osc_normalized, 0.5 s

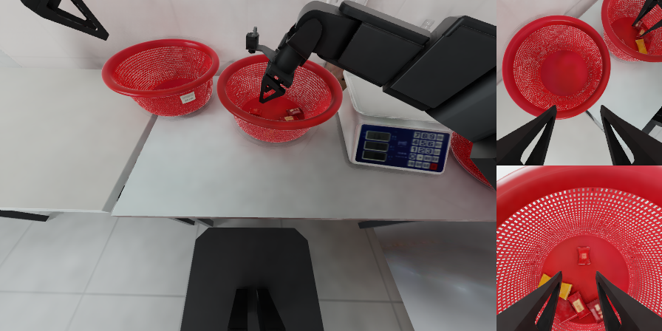R 613 -24 94, 11 42 -90, 97 -24 0, 52. L 593 331 244, 36 -36 -86, -71 -70 0, 66. Base. Camera 221 25 348, 49 0 -87, 1 -100 1

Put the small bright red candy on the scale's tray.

[0.055, 0.074, -0.099, -0.009, 0.014, 0.036, -0.03, 0.000, 0.000, 0.000, 0.000, 0.000, 0.000, -0.30, 0.001, -0.001, 0.002]
